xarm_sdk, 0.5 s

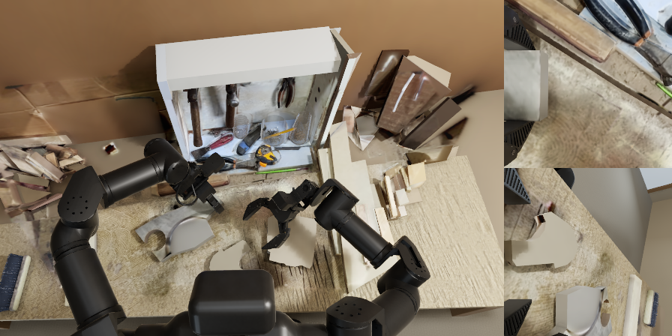R 339 -45 89, -41 70 -58, 86 50 0, 108. L 483 88 55, 11 -13 -98, -75 -66 0, 80. Camera -30 -35 1223, 48 -2 -88, -2 -100 1
right.set_servo_cartesian([339.2, -45.4, 89.3, -179.7, -54.8, 120.0])
right.set_gripper_position(850)
left.set_servo_cartesian([483.0, 87.9, 54.7, 179.8, -10.0, -48.4])
left.set_gripper_position(628)

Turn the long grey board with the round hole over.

right.set_servo_cartesian([339.3, -45.4, 89.3, -179.7, -54.8, 120.1])
right.set_gripper_position(848)
left.set_servo_cartesian([485.6, 84.1, 92.2, 179.8, -12.1, -48.4])
left.set_gripper_position(307)
